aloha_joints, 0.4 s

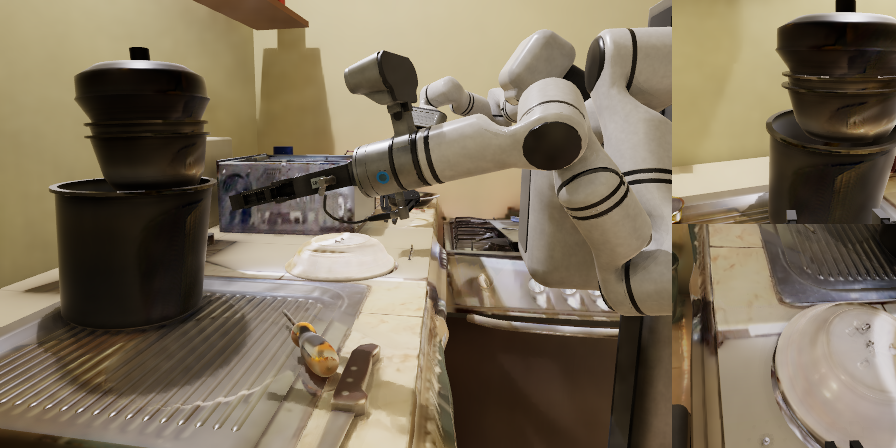R joints 22 57 -95 -115 -80 -67 140, 317 -144 80, 26 55 -79, 97 -19 18, 13. L joints -1 -108 43 121 107 75 -152, 430 327 182, 94 -25 -25, -25 -97 1, 62. Camera 213 907 262, 20 -96 -18, -98 -20 -1
[-0.018, -1.884, 0.747, 2.117, 1.871, 1.300, -2.650, 1.00, 0.380, 1.000, -1.664, -2.014, -1.394, -1.173, 2.446, 0.21]

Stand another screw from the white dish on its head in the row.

[-0.018, -1.884, 0.747, 2.117, 1.871, 1.300, -2.650, 1.00, 0.909, 1.074, -1.877, -1.800, -1.477, -1.373, 2.563, 0.21]
